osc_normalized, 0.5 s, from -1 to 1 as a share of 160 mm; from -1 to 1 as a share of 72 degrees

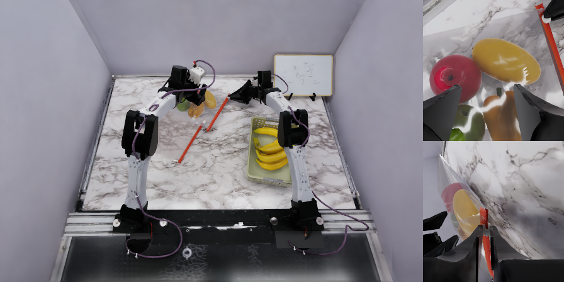R 602 -81 39, 46 73 -51, -29 -42 -86, 11. L 569 89 94, 63 -54 -56, -65 -76 0, 67. Camera -163 41 951, 49 -1 -87, -1 -100 1

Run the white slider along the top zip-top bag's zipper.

[-0.004, -0.002, 0.000, 0.000, 0.000, 0.000, 0.85, 0.001, -0.002, 0.004, 0.001, 0.001, 0.000, -0.44]
